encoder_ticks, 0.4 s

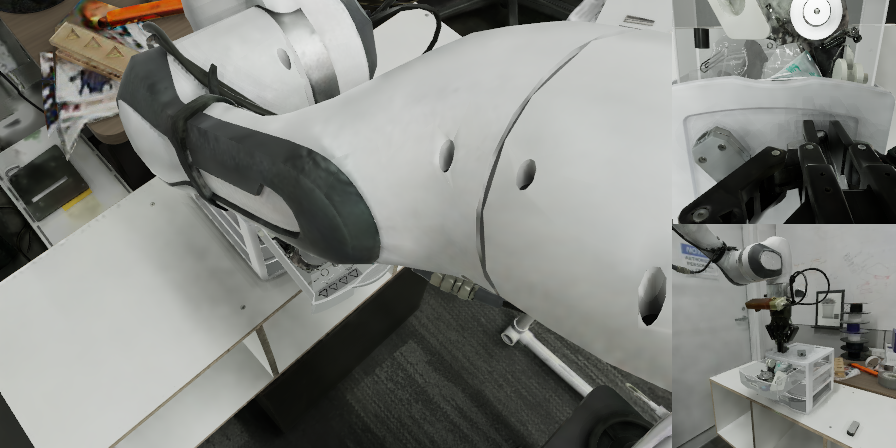R joints 6 21 -11 -101 4 122 -7, 647 -41 191, 0 0 -100, 1 100 0, 16. Camera 315 141 786, 35 -30 -89, -65 -76 0
2120,2288,1921,904,2095,3432,1974,16

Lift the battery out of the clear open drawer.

2118,2299,1920,920,2094,3426,1979,0
